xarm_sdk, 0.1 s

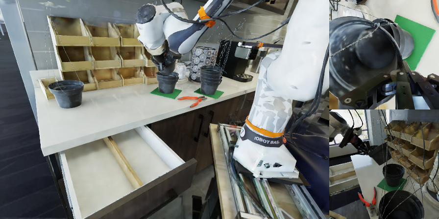R 412 -324 207, -10 -77 -64, -18 64 -74, 2. Camera 282 511 396, 11 -88 -47, -98 -17 9
arm.set_servo_cartesian([411.7, -324.5, 207.4, -130.5, -12.0, -177.7])
arm.set_gripper_position(18)

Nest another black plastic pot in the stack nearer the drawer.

arm.set_servo_cartesian([414.5, -354.6, 183.7, -131.4, -13.6, -176.6])
arm.set_gripper_position(1)
